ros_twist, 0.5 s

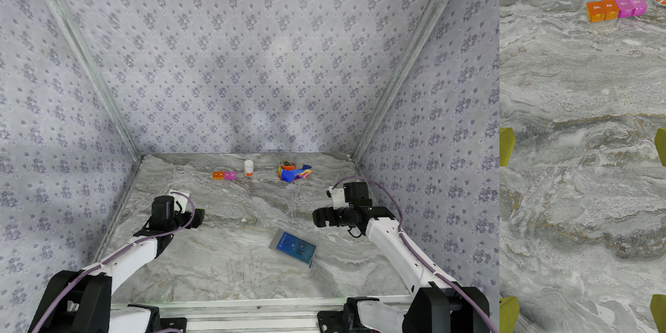R 311 -293 118, 51 9 -86, 14 -99 -2, 90. L 366 236 98, 78 -19 -60, -24 -97 0, 92. Camera -76 25 811, 68 -3 -73, -3 -100 1

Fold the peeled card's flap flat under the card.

right_twist: {linear: {x: 0.000, y: 0.001, z: 0.000}, angular: {x: -0.01, y: 0.00, z: 0.00}}
right_gripper: {position: 0.091}
left_twist: {linear: {x: 0.000, y: 0.000, z: 0.000}, angular: {x: 0.00, y: 0.00, z: 0.00}}
left_gripper: {position: 0.093}
